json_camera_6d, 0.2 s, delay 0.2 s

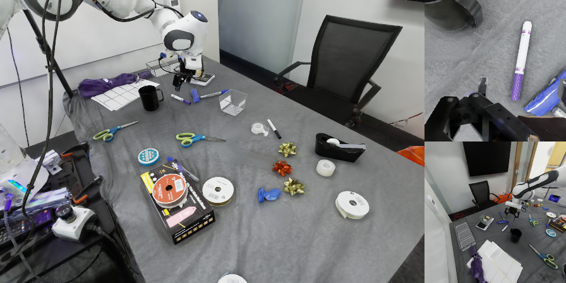R -142 -264 1083, -28 55 79, 53 -60 60, 81. Camera 615, -5 -74 -67
{"arm": {"position": [-0.142, -0.264, 1.083], "rotation": [-0.803, -0.583, 0.121, 0.527, -0.600, 0.602], "gripper": 0.081}}

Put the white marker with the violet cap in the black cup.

{"arm": {"position": [-0.137, -0.258, 1.094], "rotation": [-0.709, -0.682, 0.181, 0.649, -0.530, 0.546], "gripper": 0.081}}
